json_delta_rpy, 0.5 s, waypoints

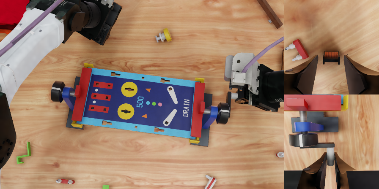R 306 -207 105, 9 64 -76, 99 -14 1, 13. L 503 114 29, 44 -27 -86, -54 -84 -1, 50. Camera 148 -1 755, 24 0 -97, 0 -100 0

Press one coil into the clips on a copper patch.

{"right": {"grip": 0.07}, "left": {"position": {"x": 1.3, "y": -1.1, "z": 6.1}, "rotation": {"roll": 0.0, "pitch": -0.5, "yaw": 0.0}, "grip": 0.11}}
